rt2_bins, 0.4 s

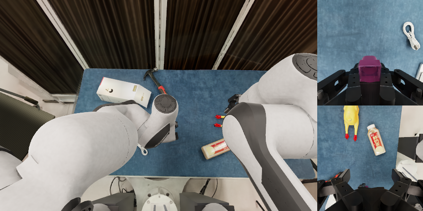R 335 -246 308, 1 2 -100, -100 1 -1, 85. L 381 -27 66, 2 0 -100, -14 99 -1, 28. Camera 164 3 856, 40 -1 -92, 0 -100 1

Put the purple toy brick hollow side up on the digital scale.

0 128 128 128 128 128 128 0 142 163 131 129 128 128 254
